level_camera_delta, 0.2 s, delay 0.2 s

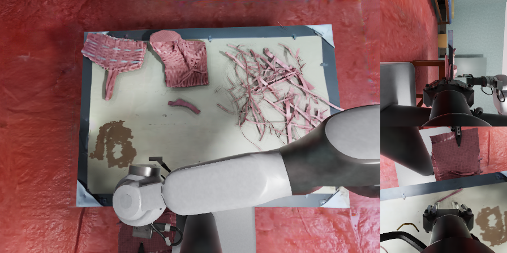R -109 685 -94, 0 100 -3, -99 0 12, 45. L -190 722 -300, -1 12 99, 0 -99 12, 4. Camera 698, -5 99 12, 100 5 0

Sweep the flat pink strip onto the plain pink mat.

R489501445489526502499 L500500500500500500496
